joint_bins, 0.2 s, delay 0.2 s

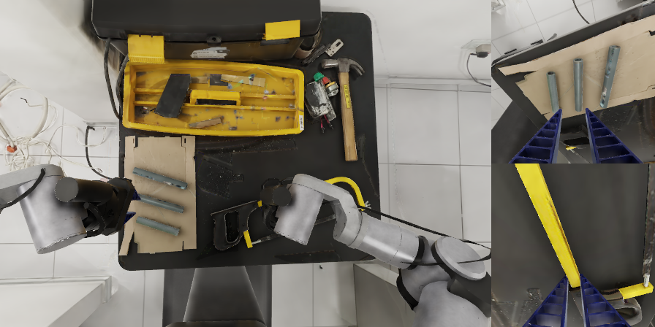R joints -37 -46 61 -112 -46 78 65, 235 -126 36, -2 3 -100, -100 -5 2, 18. L joints -47 76 -68 -125 71 61 -47, 231 202 119, -5 -14 -99, 96 -28 -1, 34. Camera 285 7 870, 7 -10 -99, 1 -100 10

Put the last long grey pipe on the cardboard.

129 129 129 130 129 126 127 0 128 128 128 128 128 128 128 86
